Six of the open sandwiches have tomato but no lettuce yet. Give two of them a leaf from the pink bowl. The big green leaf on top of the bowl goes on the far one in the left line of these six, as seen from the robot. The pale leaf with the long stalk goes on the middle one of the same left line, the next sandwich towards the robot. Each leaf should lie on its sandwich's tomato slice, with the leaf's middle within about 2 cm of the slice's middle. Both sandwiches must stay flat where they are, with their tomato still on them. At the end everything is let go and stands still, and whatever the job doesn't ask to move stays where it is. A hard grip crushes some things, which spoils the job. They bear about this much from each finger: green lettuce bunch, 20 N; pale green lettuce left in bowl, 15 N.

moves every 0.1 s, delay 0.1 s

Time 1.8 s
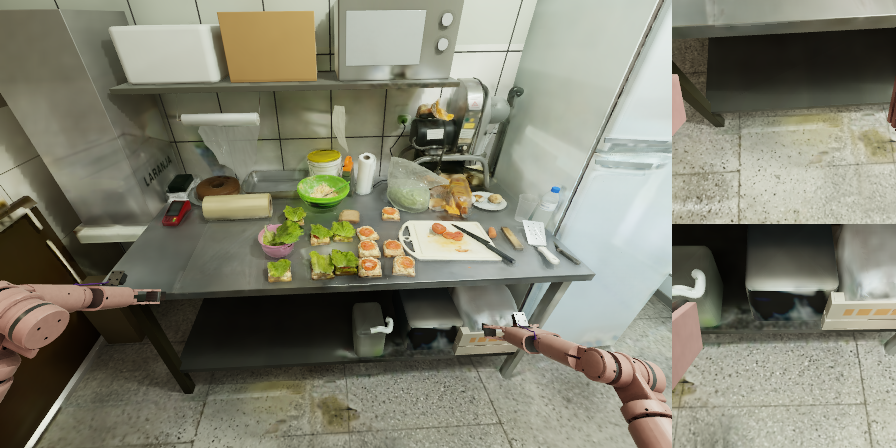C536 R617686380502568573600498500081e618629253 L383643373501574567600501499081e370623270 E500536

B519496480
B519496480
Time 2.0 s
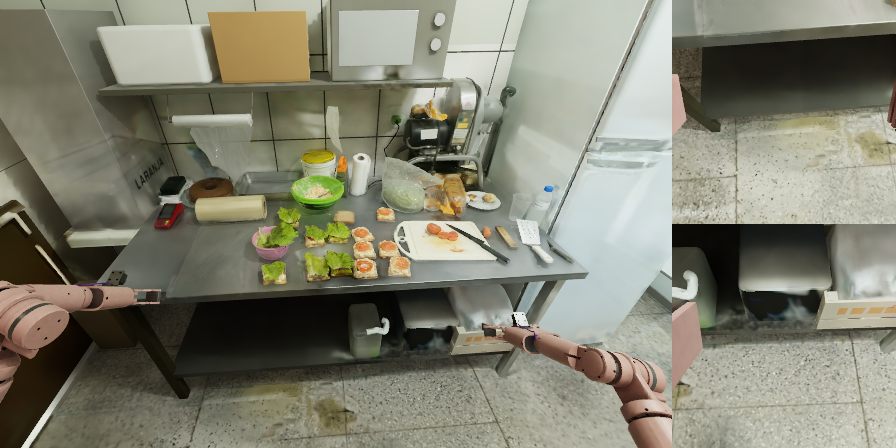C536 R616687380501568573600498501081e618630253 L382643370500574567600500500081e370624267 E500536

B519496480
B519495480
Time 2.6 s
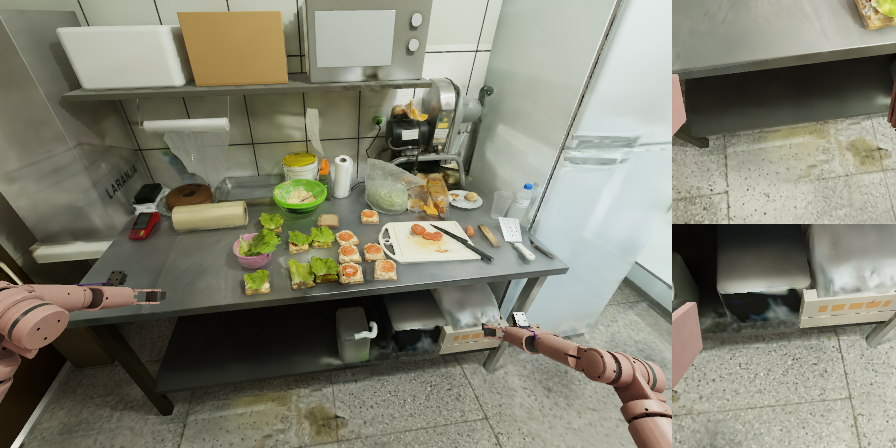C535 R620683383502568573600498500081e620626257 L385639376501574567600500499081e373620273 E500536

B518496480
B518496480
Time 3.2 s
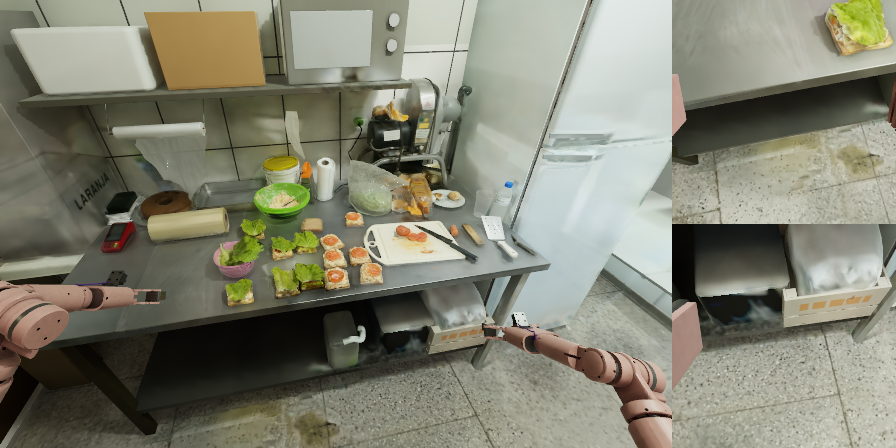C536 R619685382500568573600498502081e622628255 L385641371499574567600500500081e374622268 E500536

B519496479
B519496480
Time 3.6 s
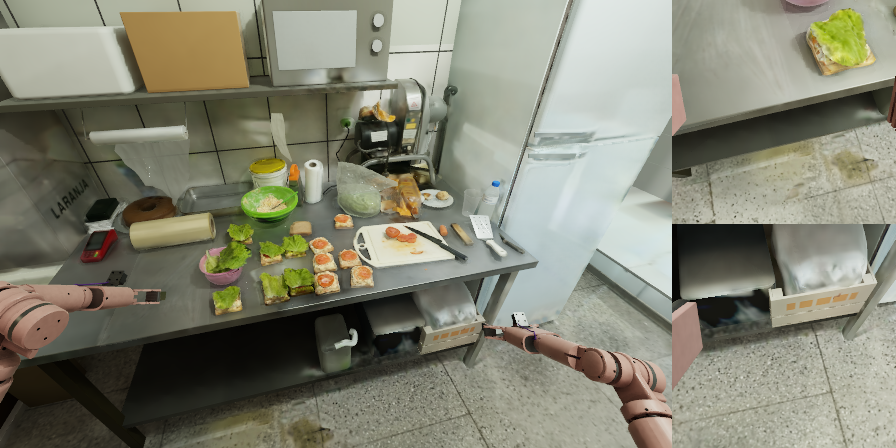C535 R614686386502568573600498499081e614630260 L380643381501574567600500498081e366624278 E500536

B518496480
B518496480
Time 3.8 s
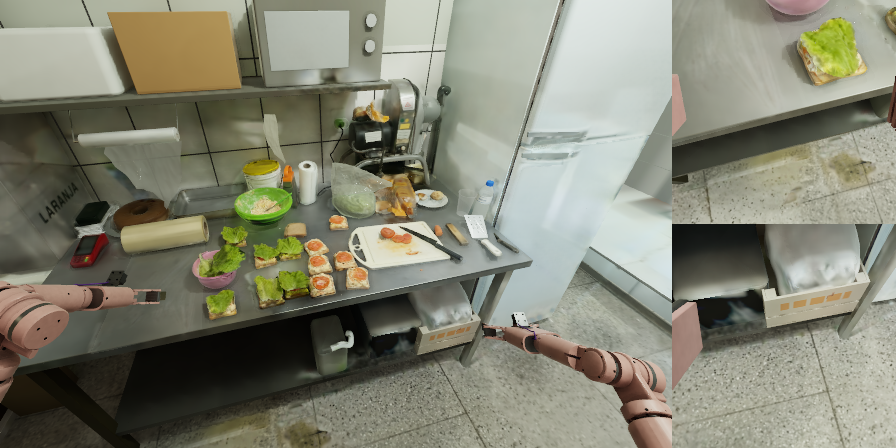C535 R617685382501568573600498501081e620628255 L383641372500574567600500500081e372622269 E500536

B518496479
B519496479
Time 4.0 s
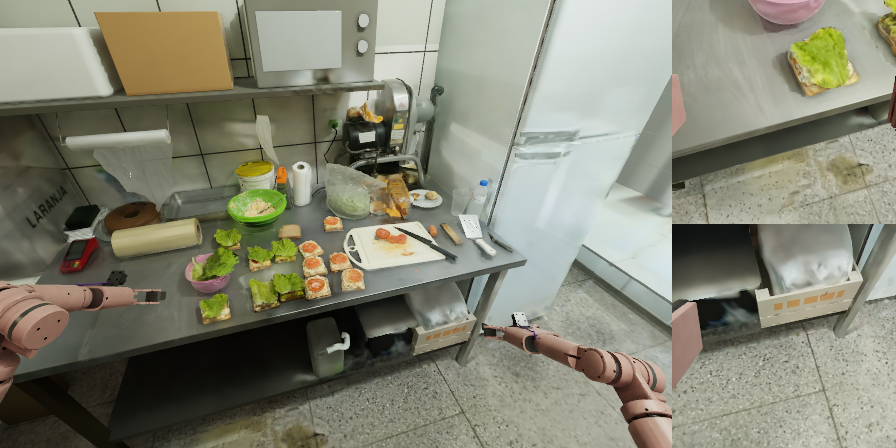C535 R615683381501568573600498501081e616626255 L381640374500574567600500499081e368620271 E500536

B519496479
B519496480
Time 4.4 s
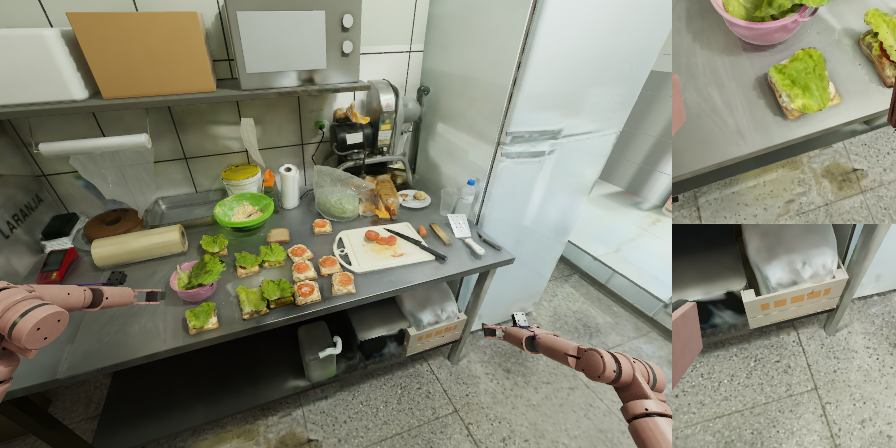C535 R615682384501568573600498500081e615625258 L380639377501574567600500499081e368619274 E500536

B519496480
B519496479
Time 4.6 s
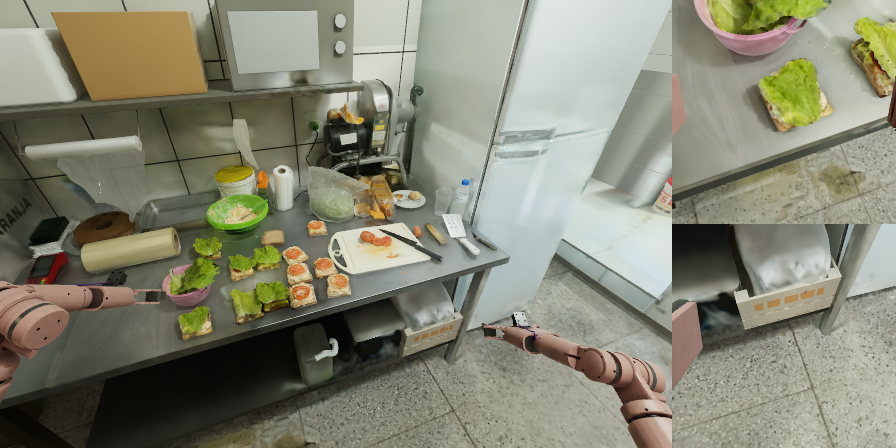C536 R617684381501568573600498500081e618628255 L383641374500574567600500499081e370622271 E500536

B519496480
B519496479
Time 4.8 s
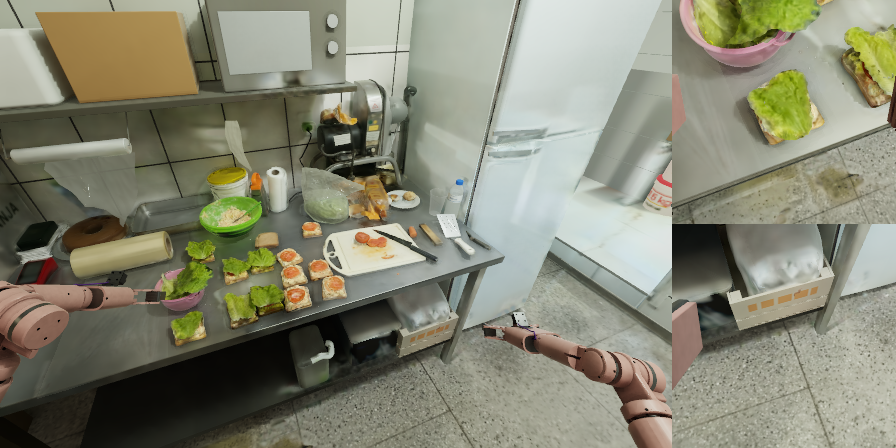C535 R617683380502568573600498500081e617626254 L382640374501574567600500498081e369620271 E500536

B519496479
B519496480
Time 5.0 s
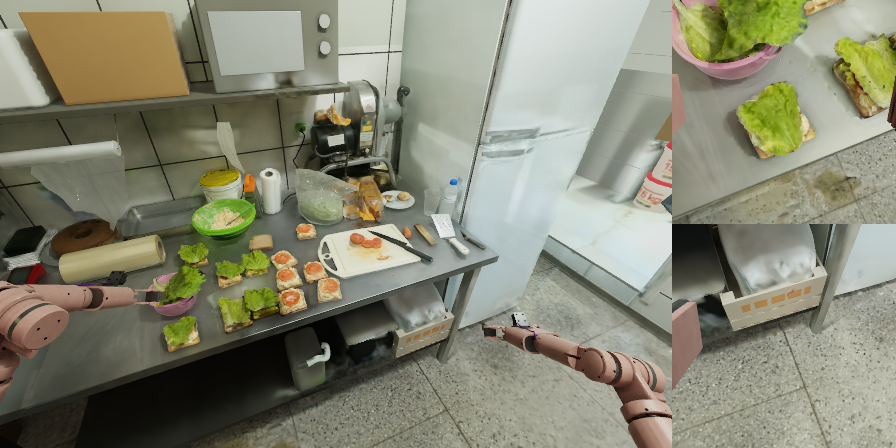C536 R618685381501568573600498501081e620628255 L384641372500574567600500500081e372622269 E500536

B518496480
B518496480
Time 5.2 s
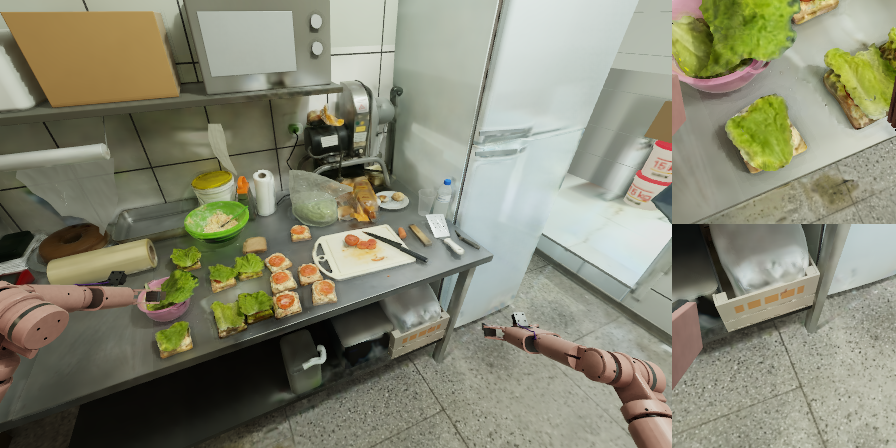C536 R620688380502568573600498500081e621631253 L386644373501574567600500499081e373625270 E500536

B518496480
B519496480
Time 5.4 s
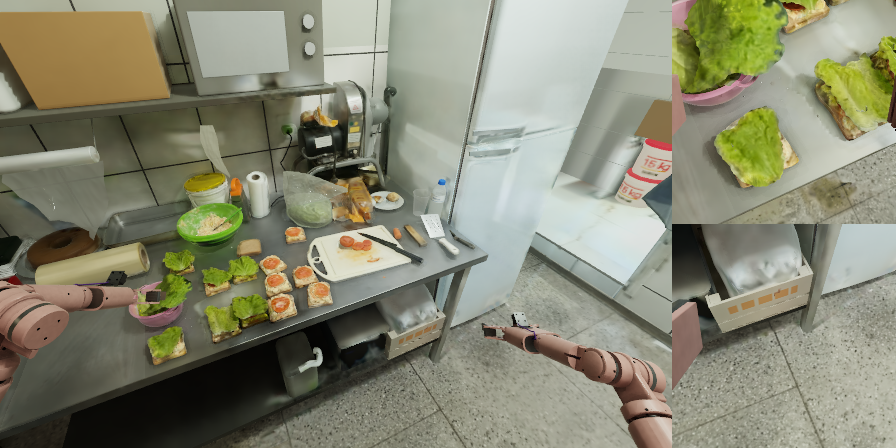C536 R615687382503568573600498499081e614630255 L381643378502574567600500497081e367624275 E500536

B519496479
B519496479
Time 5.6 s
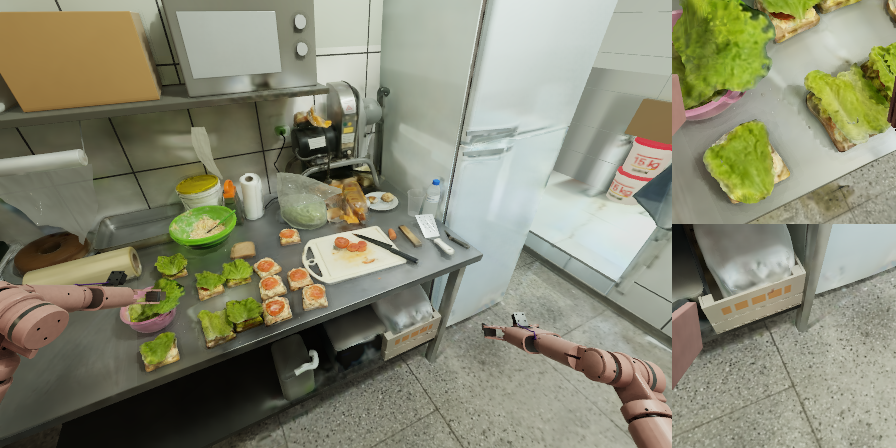C536 R616686379502568573600498500081e616629253 L381643373501574567600500498081e368623270 E500536

B519496479
B519497480
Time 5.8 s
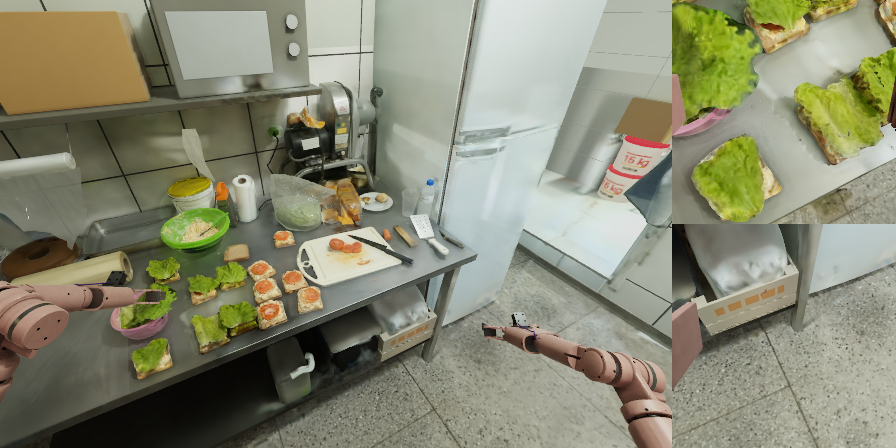C536 R613687379502568573600498500081e614630253 L379643373501574567600500498081e366624270 E500536

B519497480
B519497480
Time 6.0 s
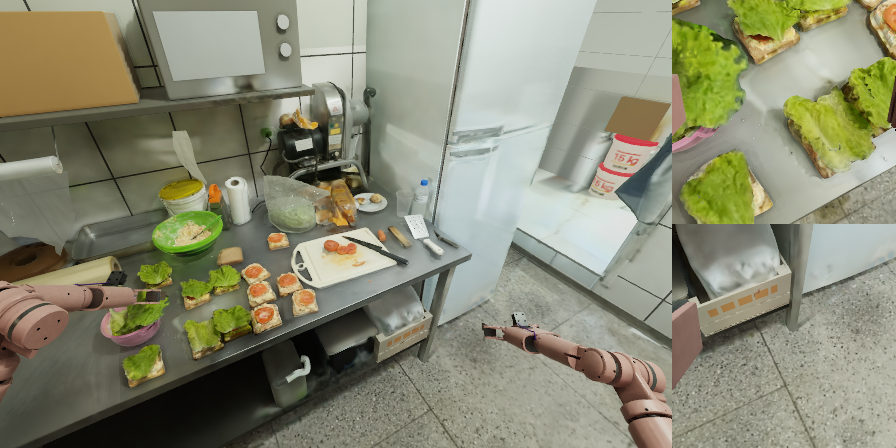C535 R616684382501568573600498500081e617627256 L382640375500574567600500499081e369621272 E500536

B519496480
B519496480
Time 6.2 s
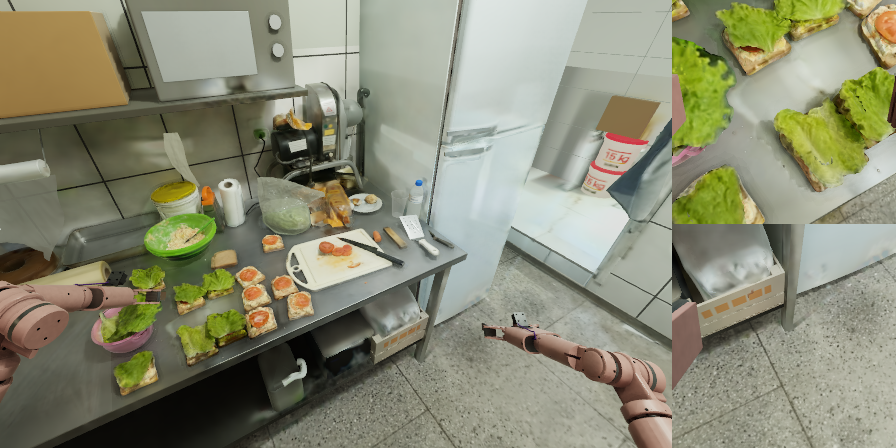C535 R618687381502568573600498500081e619630255 L384643375501574567600500498081e371624272 E500536

B519496480
B519496480
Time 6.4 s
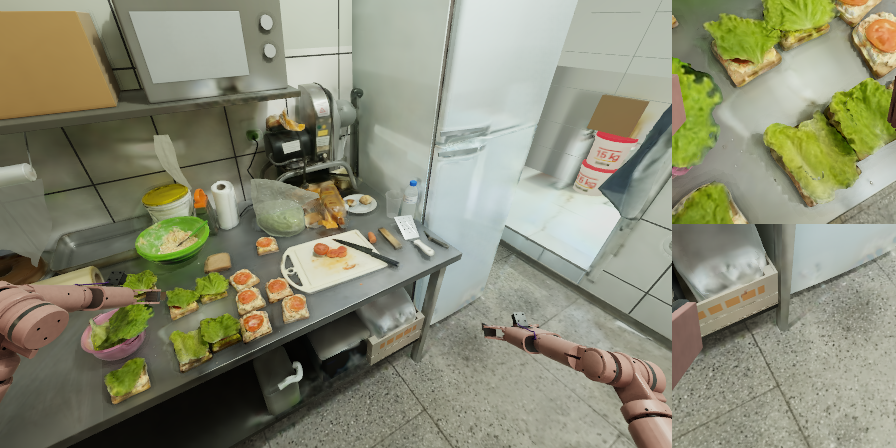C535 R620685377502568573600498500081e620628251 L386641372501574567600500498081e373622269 E500536

B518497479
B518497479
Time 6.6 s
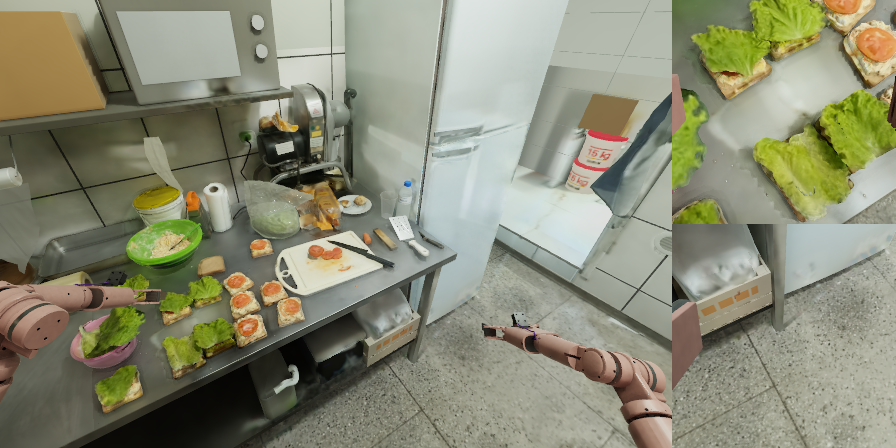C535 R617681384500568573600498502081e620624258 L383637373500574567600500500081e372618270 E500536

B518497480
B519496480
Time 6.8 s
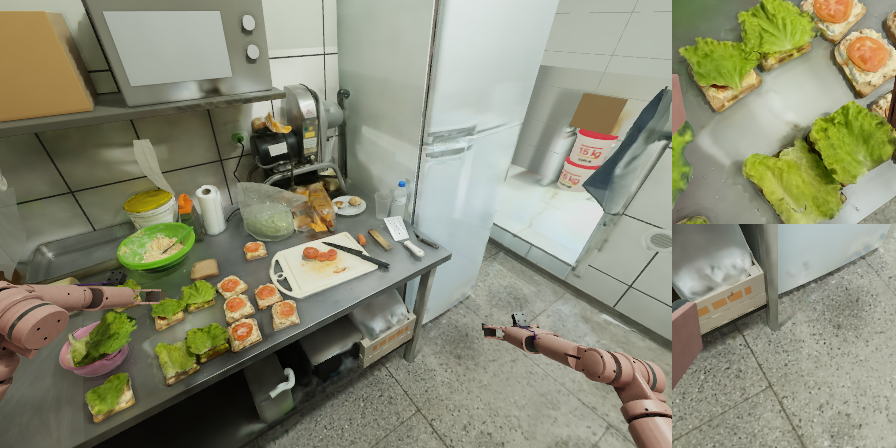C535 R621682380502568573600498500081e621625253 L387638373501574567600500498081e374619270 E500536

B519496480
B519496480
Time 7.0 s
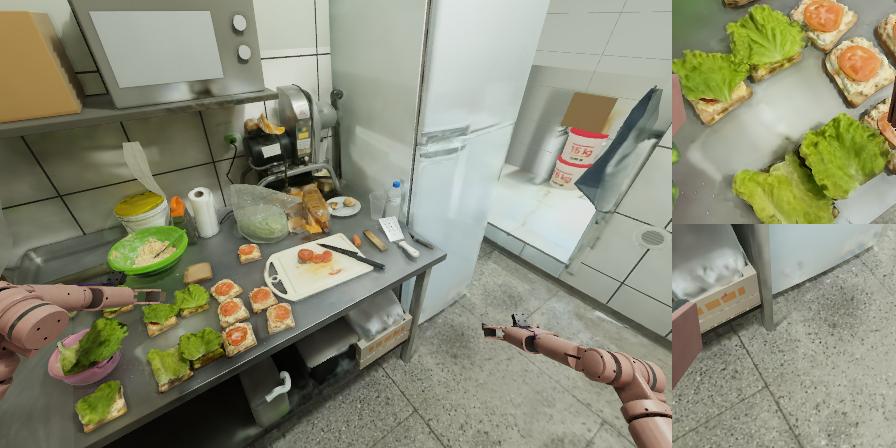C535 R617685382501568573600498500081e618628256 L383641374500574567600500499081e370622271 E500536

B519496479
B519497479
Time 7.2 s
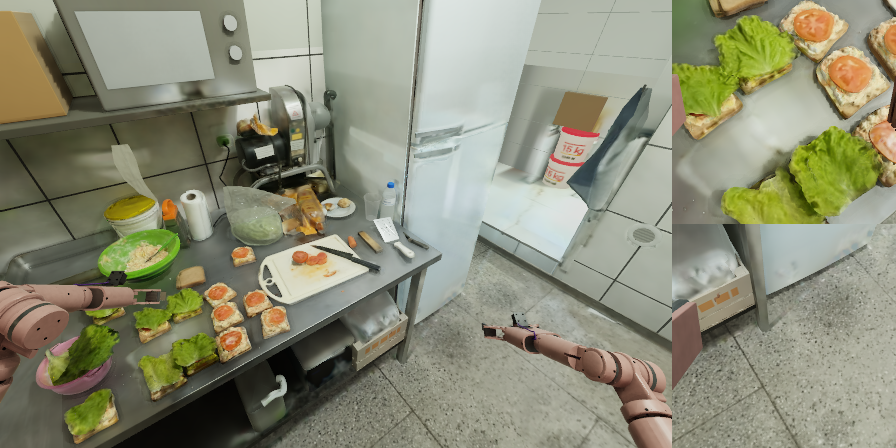C535 R618688384501568573600498501081e620631258 L384644376500574567600500499081e372625273 E500536

B519497480
B519497480
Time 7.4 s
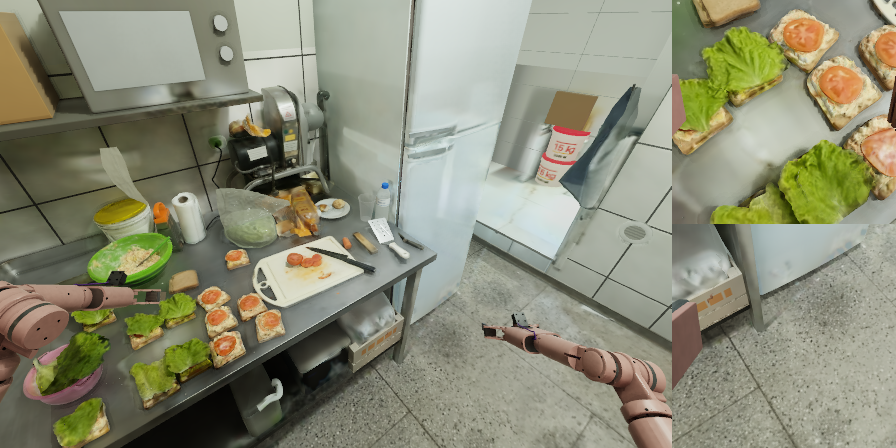C534 R614681384501568573600498500081e615624258 L380638377501574567600500499081e367619274 E500536

B519497480
B514497485
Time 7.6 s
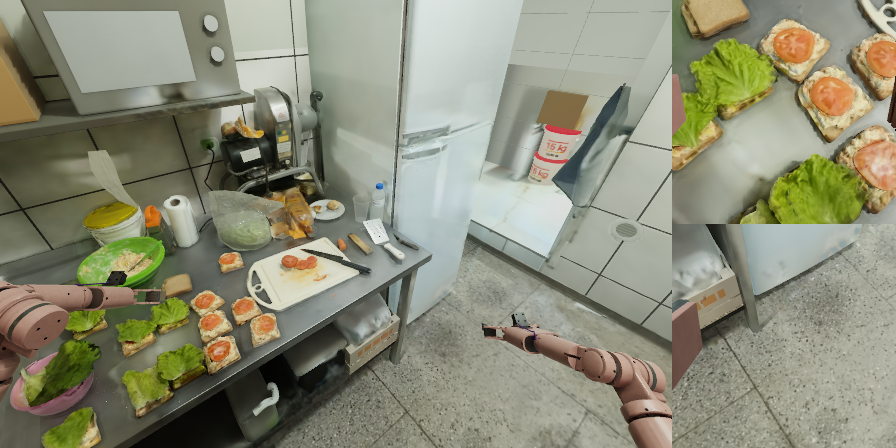C536 R619687380502568573600498500081e619630254 L384643374501574567600500498081e371624271 E500536

B509498491
B505499495
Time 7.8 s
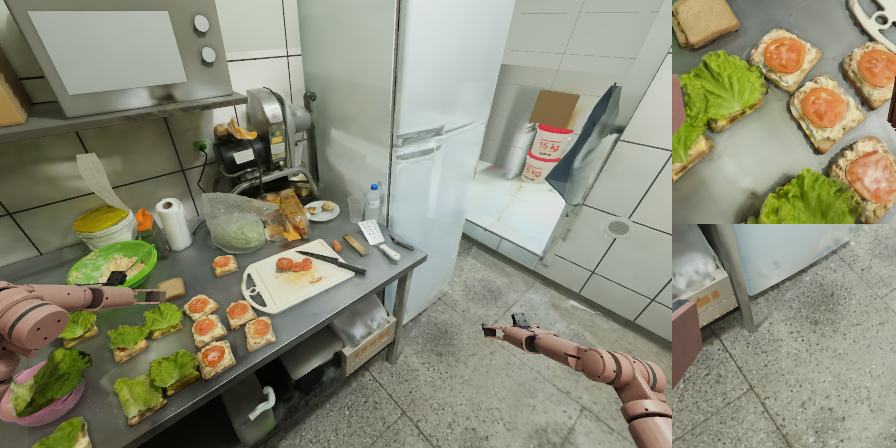C536 R615688378501568573600498501081e616631251 L380644370500574567600500499081e368625266 E500536

hold
hold
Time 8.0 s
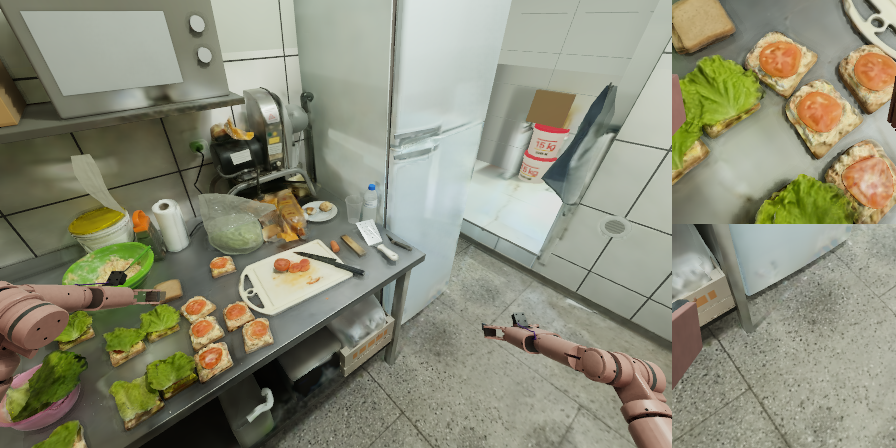C536 R614688378501568573600498501081e616631251 L380644369500574567600500499081e368625266 E500536

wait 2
L489502494498497500500
L478504489497494499500
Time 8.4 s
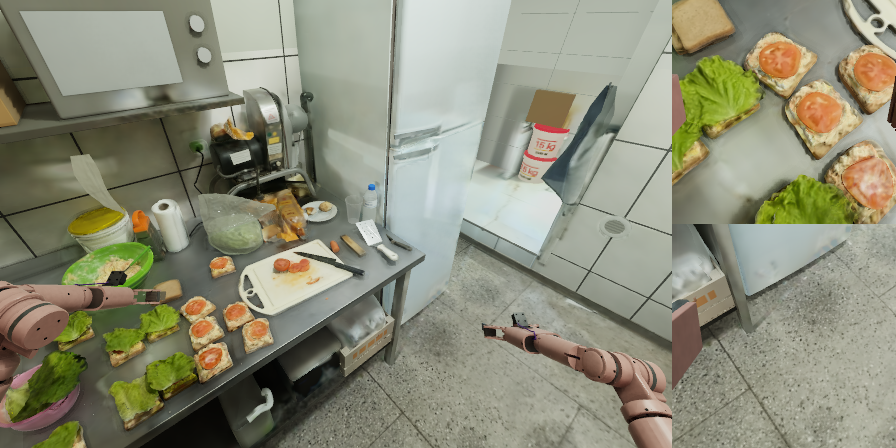C536 R614688378501568573600498501081e616631251 L379644369500575566600500500081e368625266 E500536

L466506483497490499500
L456508478496487499500
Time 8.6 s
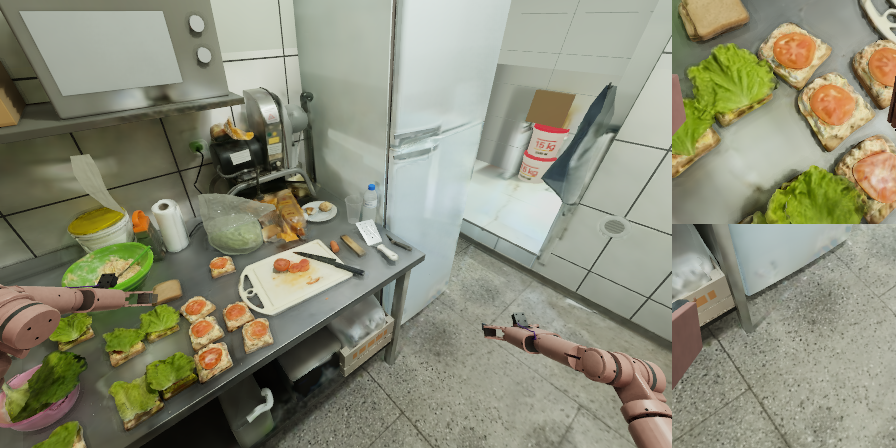C536 R614688378501568573600498501081e616631251 L373645366496576565600499506081e367625264 E500536

L451508476495486498500
L449508475496485499500
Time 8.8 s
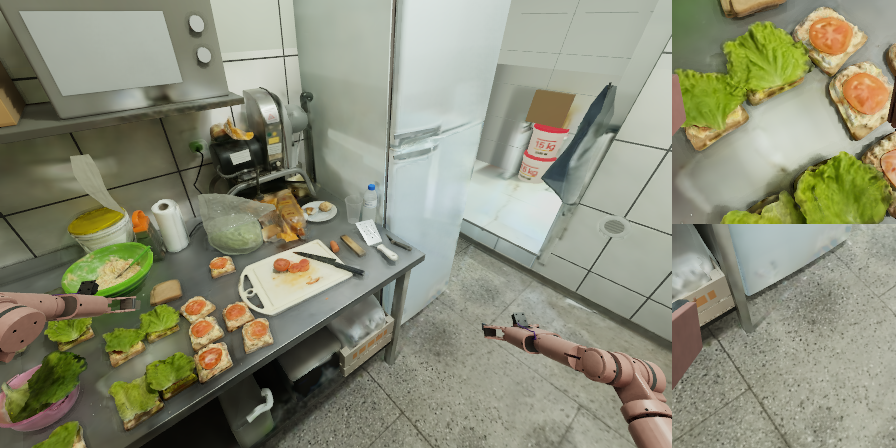C536 R614688378501568573600498501081e616631251 L363647361491578561599498517081e365625261 E500536

L449509475496485499500e497499488
L450510474495486498500
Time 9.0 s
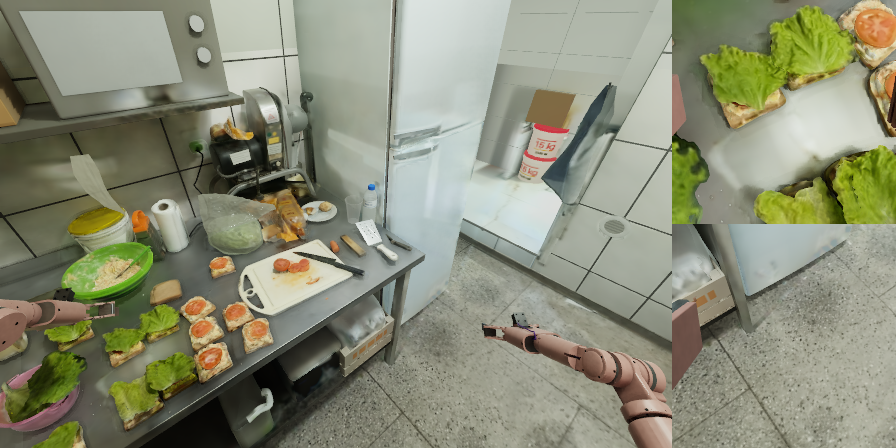C536 R614688378501568573600498501081e616631251 L352649355485580558596498528081e363624258 E500536

L449508475495486499500
L449508475495485499500
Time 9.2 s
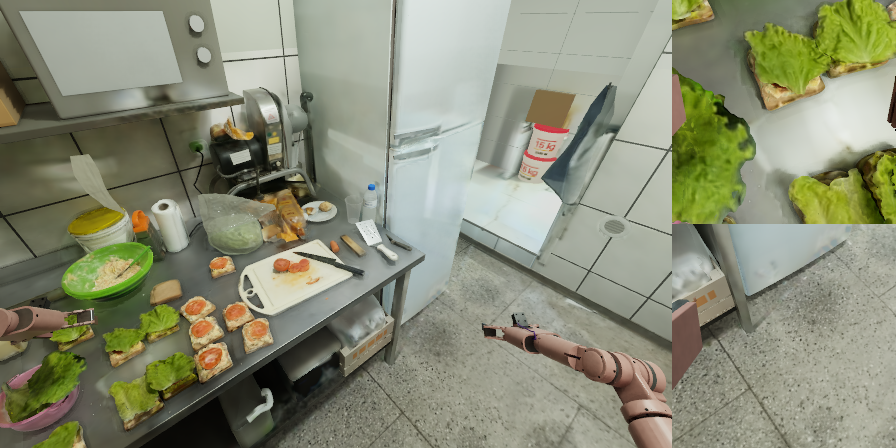C536 R614688378501568573600498501081e616631251 L341651350480583552592498538081e362624256 E500536

L452508476496486498500
L454507477496487499500
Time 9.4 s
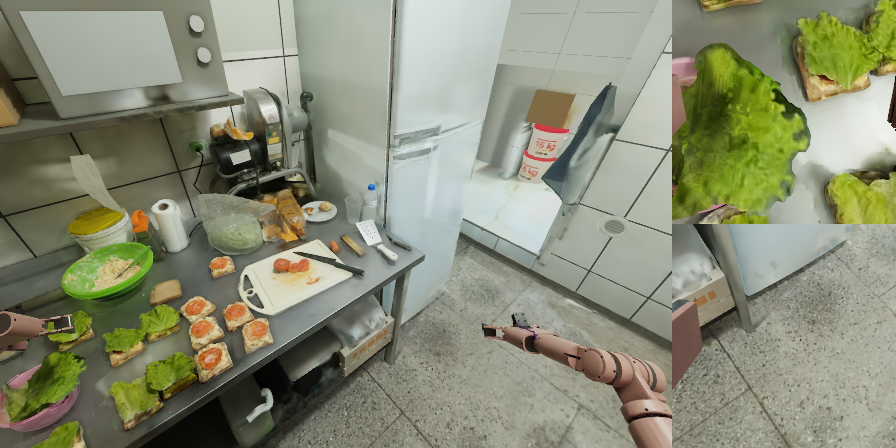C536 R614688378501568573600498501081e616631252 L330654344476585547588499548081e360622255 E500536

L464505481497489499500
L472504486498492499500
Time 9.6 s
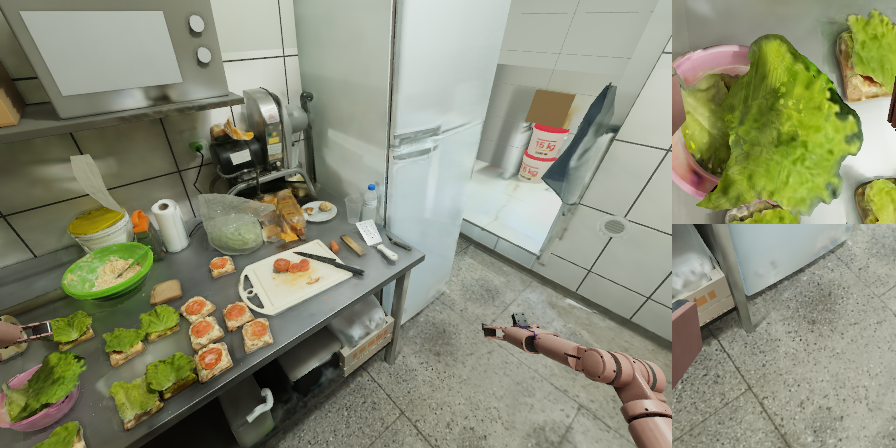C536 R614688378501568573600498501081e616631252 L321655339472587542583499556081e358621254 E500536

L485502493499496500500
L497500498
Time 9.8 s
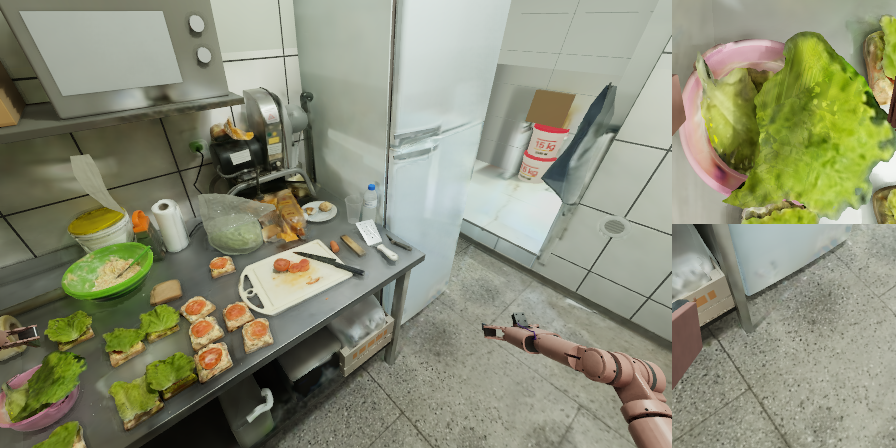C536 R614688378501568573600498501081e616631252 L316656337471587539580500560081e357621254 E500536

hold
hold
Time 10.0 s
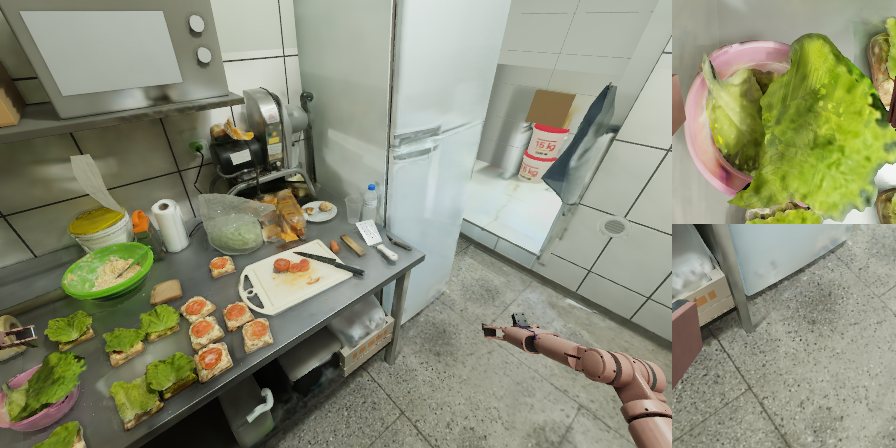C536 R614688378501568573600498501081e616631252 L316656336470587539579500561081e357620254 E500536

hold
L503512501500499500479
L505524501500498500479
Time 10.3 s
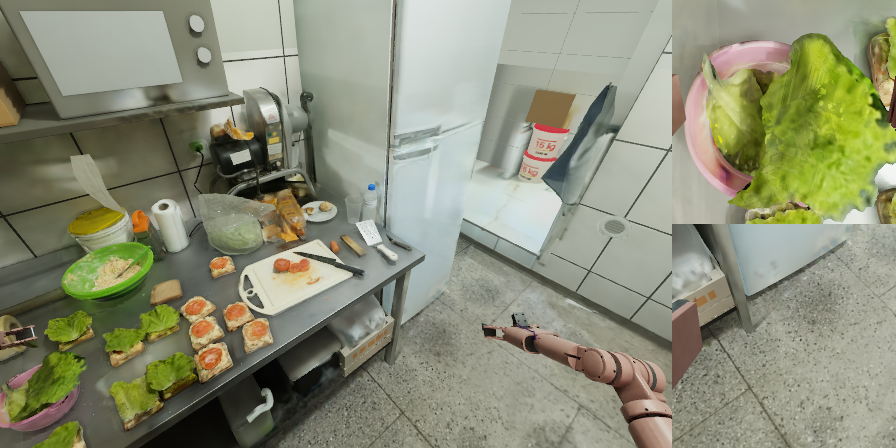C536 R614688378501568573600498501081e616631252 L316657337470587539579500561078e357621254 E500536

L508535500499496500486
L509543500499494500500
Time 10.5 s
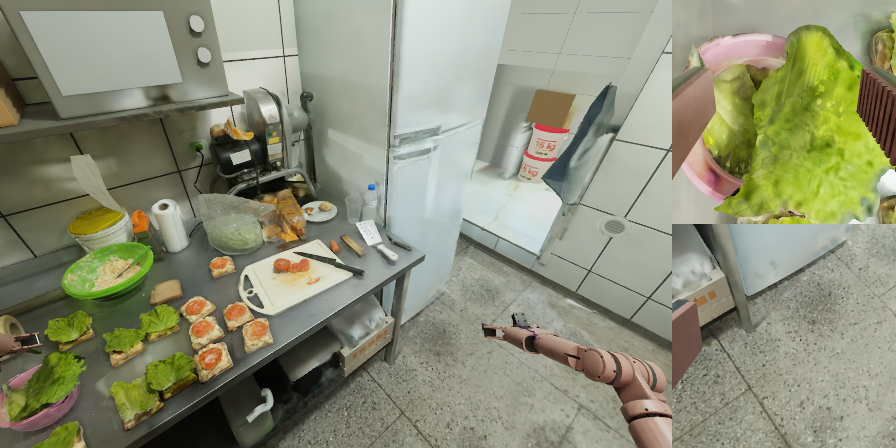C536 R614688378501568573600498501081e616631252 L317663337469587538578500563060e361623252 E500536

L509543500500497500500
L508541499500499500500
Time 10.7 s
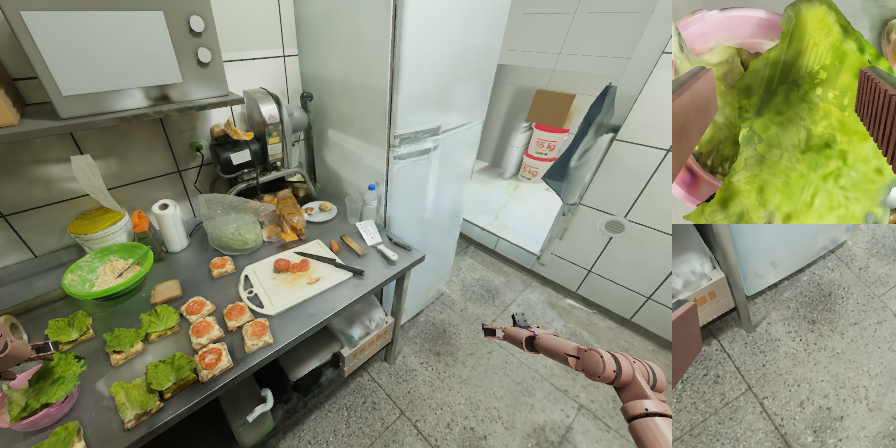C536 R614688378501568573600498501081e616631251 L318672338467587537575500566060e366625250 E500536

L504531498
L502522498
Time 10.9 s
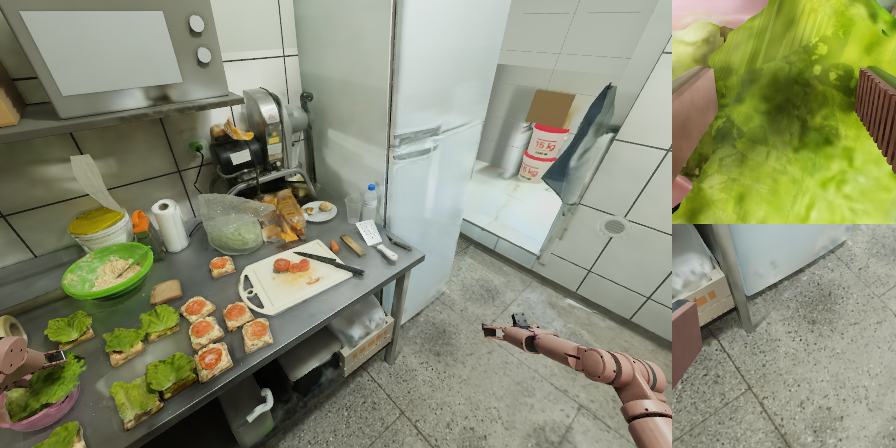C536 R614688378501568573600498501081e616631252 L320680337467587537575500566060e369626248 E500536

L500510499
L501503499
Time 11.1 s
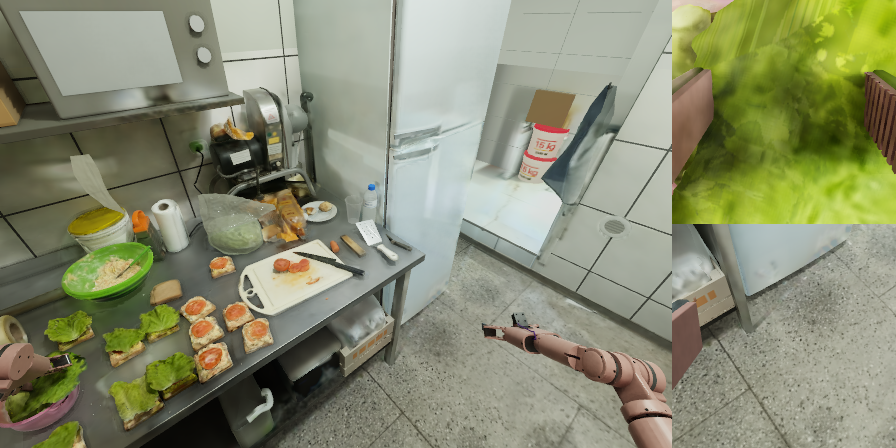C536 R614688378501568573600498501081e616631252 L320684337467587537575500566060e370627248 E500536

hold
hold
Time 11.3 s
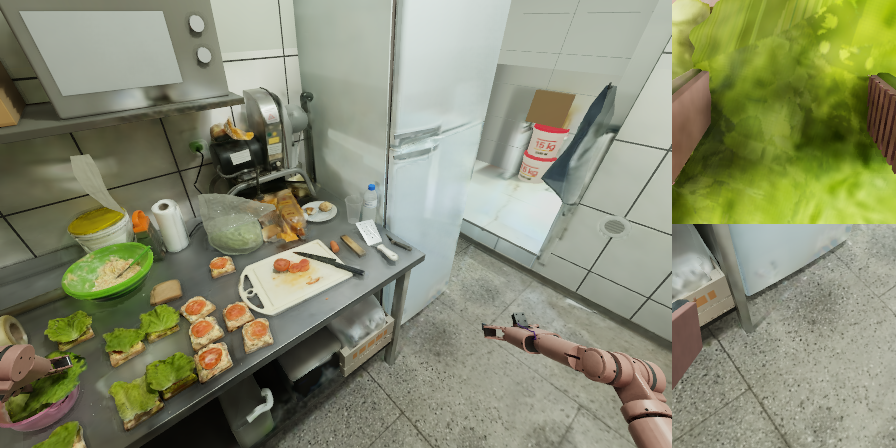C536 R614688378501568573600498501081e616631252 L320684337467587537575501566060e370627247 E500536

L500499500500500500495
L500499500500500500495
L500500500500500500493
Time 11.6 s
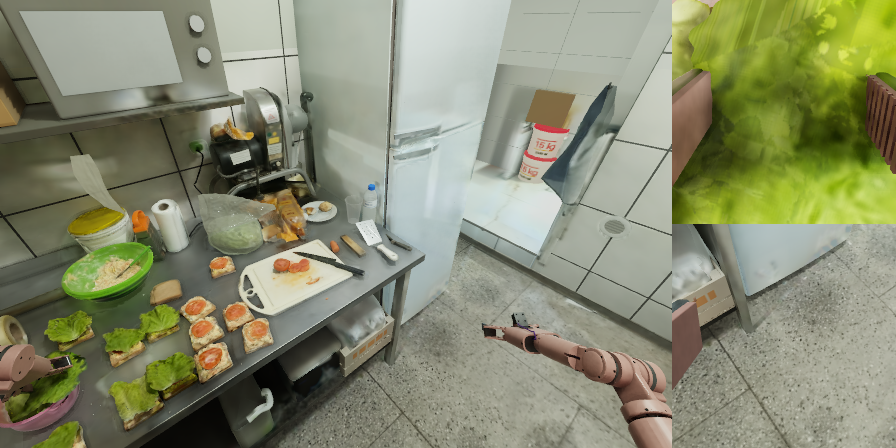C536 R614688378501568573600498501081e616631252 L320684337467587537575501566057e370627247 E500536

L500500500500500500493
L500500500500500500493
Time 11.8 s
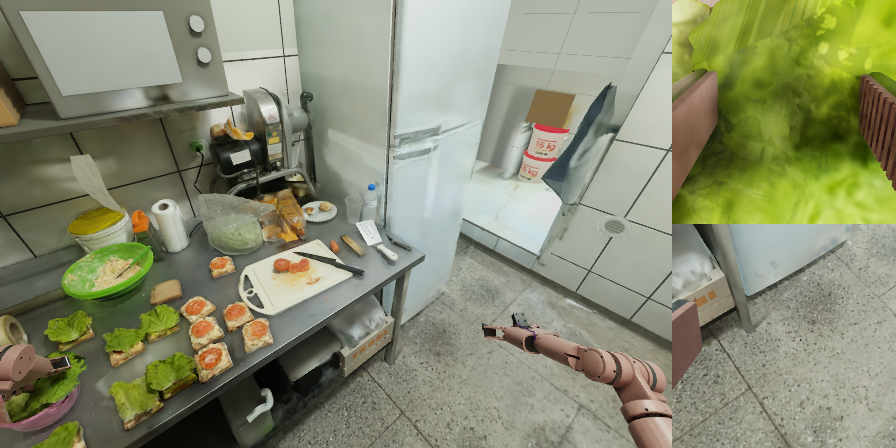C536 R614688378501568573600498501081e616631252 L320684337467587537575501566053e370627247 E500536

L500500500500500500493
L500500500500500500493
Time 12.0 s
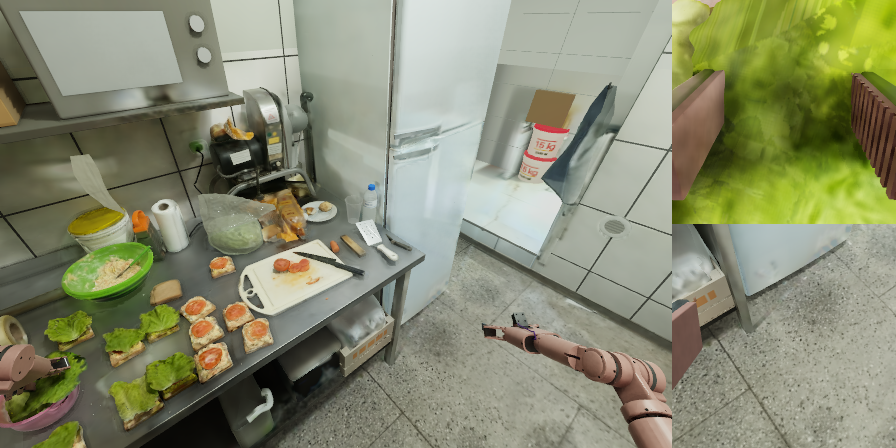C536 R614688378501568573600498501081e616631252 L320684337467587537575501566048e370627247 E500536

L500500500500500500493
L500500500500500500493
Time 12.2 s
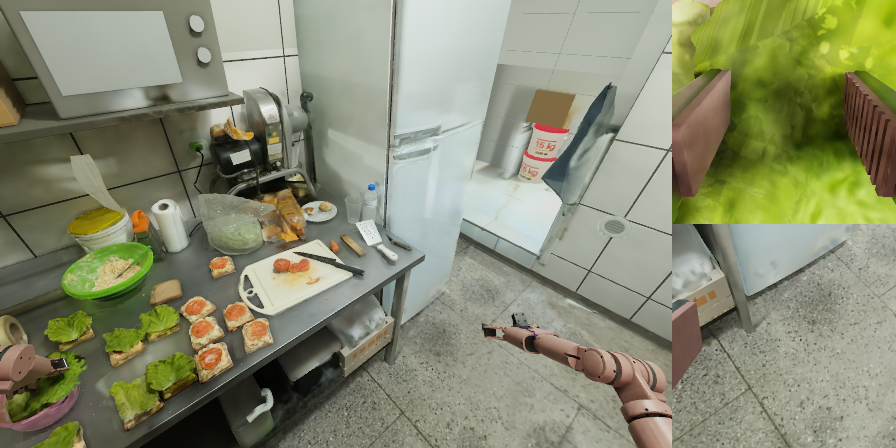C536 R614688378501568573600498501081e616631252 L320684337467587537575501566043e370627247 E500536

L500500500500500500493
L500500500500500500493
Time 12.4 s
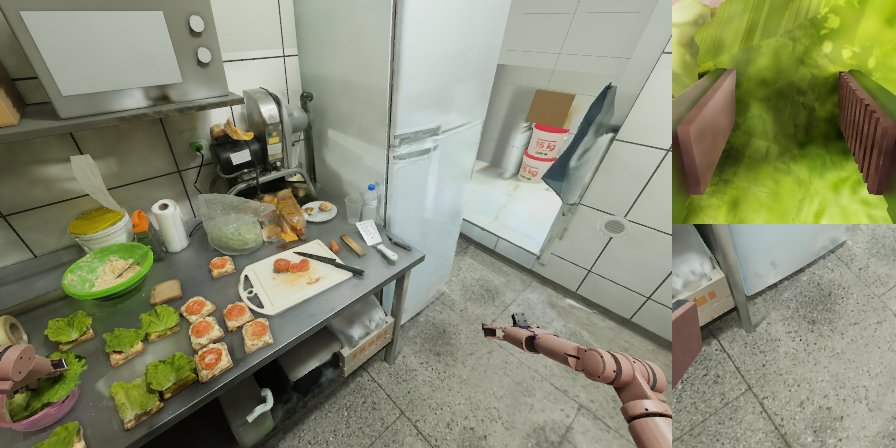C536 R614688378501568573600498501081e616631252 L320684337467587537575501566041e370627247 E500536

L500500500500500500495
L500500500500500500495
